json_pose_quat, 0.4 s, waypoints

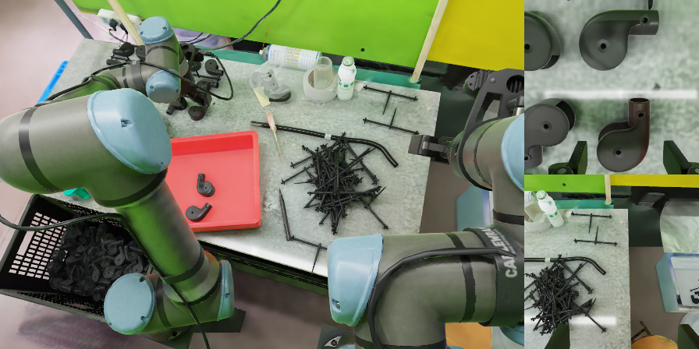R 367 -287 412, 46 1 -89, 1 -100 0, 88. L 564 363 42, 0 0 -100, 0 -100 0, 66. Camera 62 -150 957, 33 24 -91, 29 -95 -15
{"right": {"position": [0.367, -0.287, 0.412], "rotation": [0.003, -0.971, -0.006, -0.238], "gripper": 0.088}, "left": {"position": [0.564, 0.363, 0.042], "rotation": [0.002, 1.000, 0.002, -0.002], "gripper": 0.066}}

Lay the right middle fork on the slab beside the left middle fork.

{"left": {"position": [0.446, 0.305, 0.123], "rotation": [0.001, 1.000, 0.030, -0.003], "gripper": 0.065}}
